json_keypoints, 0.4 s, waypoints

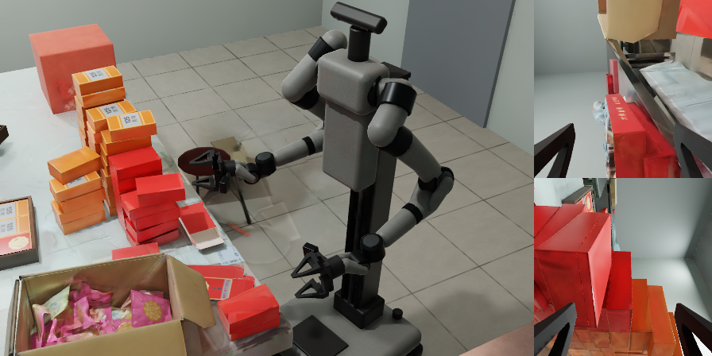R 380 -353 256, 87 -50 -1, 2 0 100, 78. L 437 211 208, 95 -25 -17, -17 5 -99, 78. Base. Camera 1268 1068 1369, -53 -63 -56, -76 64 0
{"right": {"points": [275.5, -293.7, 257.5, 378.8, -353.3, 206.6, 380.4, -353.3, 304.9]}, "left": {"points": [323.2, 241.3, 228.9, 429.3, 213.4, 159.9, 445.6, 208.9, 256.7]}, "base": [0.0, 0.0, 0.000]}

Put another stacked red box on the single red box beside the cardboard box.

{"right": {"points": [277.3, -290.7, 201.3, 380.8, -350.0, 150.3, 382.0, -350.8, 248.6]}, "left": {"points": [323.3, 241.7, 228.5, 429.7, 214.3, 159.8, 445.9, 210.1, 256.3]}}
